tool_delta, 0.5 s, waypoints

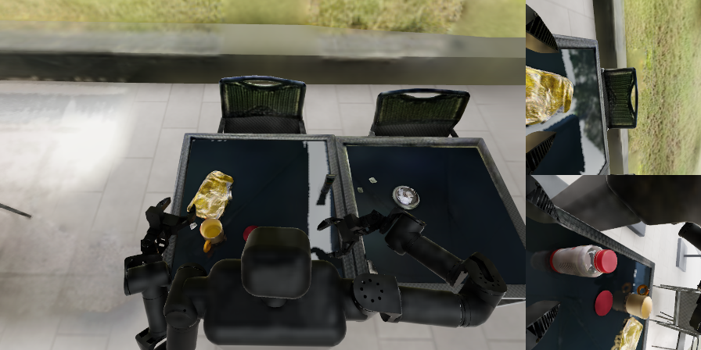R 213 1076 346, -80 57 -19, -24 0 97, 94. L -300 994 489, 27 30 91, 96 -2 -28, 94. Camera 1223, 0 86 52, 100 0 0

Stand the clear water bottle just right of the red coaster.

R498499602501500500499
